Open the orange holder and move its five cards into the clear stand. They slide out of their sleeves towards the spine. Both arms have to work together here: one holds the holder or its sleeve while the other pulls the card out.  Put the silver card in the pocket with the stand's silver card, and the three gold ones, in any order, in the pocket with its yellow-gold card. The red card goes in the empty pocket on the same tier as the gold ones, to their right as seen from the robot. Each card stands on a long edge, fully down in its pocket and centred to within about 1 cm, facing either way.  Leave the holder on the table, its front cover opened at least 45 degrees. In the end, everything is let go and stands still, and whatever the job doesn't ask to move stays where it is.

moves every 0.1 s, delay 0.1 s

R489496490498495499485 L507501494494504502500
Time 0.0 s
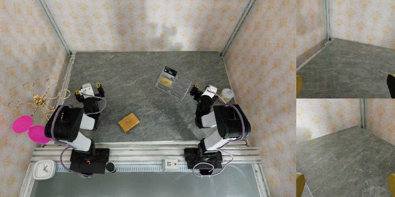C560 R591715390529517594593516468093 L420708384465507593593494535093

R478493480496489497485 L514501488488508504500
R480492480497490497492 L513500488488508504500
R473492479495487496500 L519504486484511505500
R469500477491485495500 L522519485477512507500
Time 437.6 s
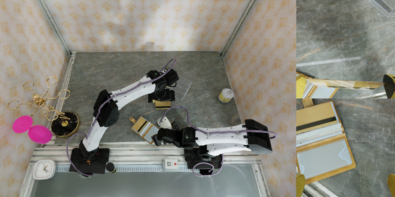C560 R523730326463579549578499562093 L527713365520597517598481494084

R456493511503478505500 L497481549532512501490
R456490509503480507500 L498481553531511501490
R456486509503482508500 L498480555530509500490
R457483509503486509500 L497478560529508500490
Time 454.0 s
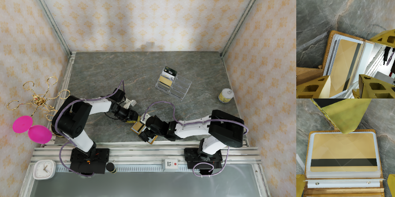C560 R502739333449577538560500580093 L492736340573566482565425487028

R493494503501500503500 L502512498
R494495502 L502512498
R496496502 L502512498
R498499501 L501511498
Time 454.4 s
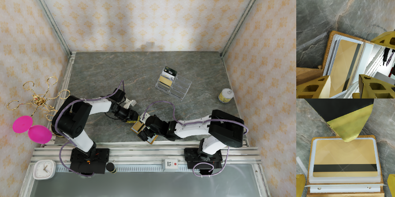C560 R500737334447575539560501580093 L492736340573566483565425488028

L501511498
L501511498
L501511498
L501511498
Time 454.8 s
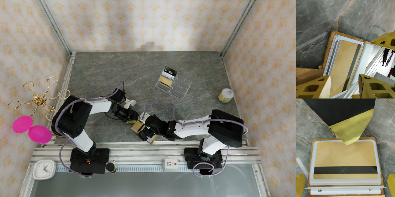C560 R500737334447575539560501580093 L492736340573566483565425489027

L501511498
L501511498
L501511498
L501511498
R501502499 L499510499
R501503499 L497510500500500503500
R500504499 L496509500500499503500
R500505499 L494509501499499504500
R501505499500499500500 L494509501499499504500
R501505499 L494509501499499504500
R501504498 L495509500499499504500
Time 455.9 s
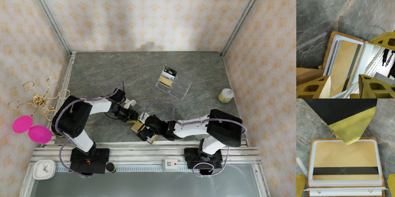C560 R500738335447575539560501580093 L492736340573566483565425489027

R502505497 L495509500499499504500
R503505497 L495509500499499504500
R503505497 L494509500499499504500
R504505497 L494509500499499504500
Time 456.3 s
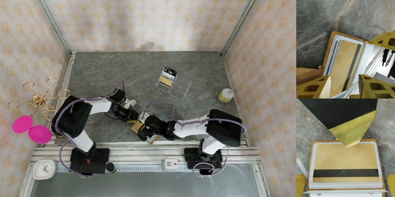C560 R499738335446574539560501580093 L492736340573566483565425489027

R504505497 L495509500499499504500
R504505497 L495509500499499504500
R504506497 L495509500499499504500
R504506497 L494509501499499504500
R503505497 L494509501499499504500
R502502498 L494509500499499504500
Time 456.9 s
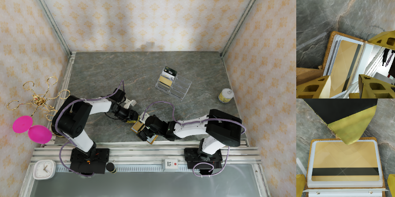C560 R500738335446575539560501580093 L492736340573566483565425489027

L495509500499499504500
L495509500499499504500
L495509500499499504500
L495509500499499504500
R500500499 L495509500499499504500
R499501499 L494509500499499504500
L494509501499499504500
R499502500 L494509500499499504500
R499502501 L495509500499499504500
R500502501 L495509500499499504500
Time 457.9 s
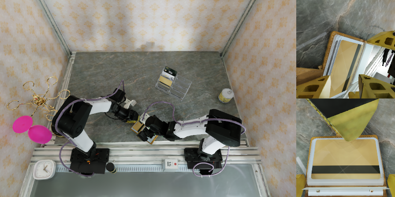C560 R500739334446575539559501581093 L492736340573566483565425489027

L495509500499499504500
L494509500499499504500
L494509500499499504500
L494509500499499504500
L495509500499499504500
L495509500499499504500
L495509500499499504500
L494509500499499504500
L494509501499499504500
L494509500499499504500
L495509500499499504500
R500501500500500500486 L495509500499499504500
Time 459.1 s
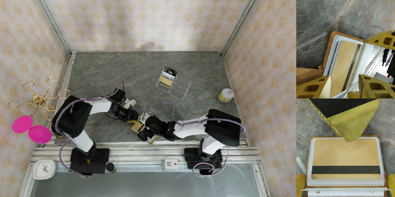C560 R500739334446575539559501581093 L492736340573566483565425489027

R500501500500500500486 L495509500499499504500
R500500500500500500490 L494509500499499504500
R500500500500499500492 L494509500499499504500
R500500500500499500493 L495509500499499504500
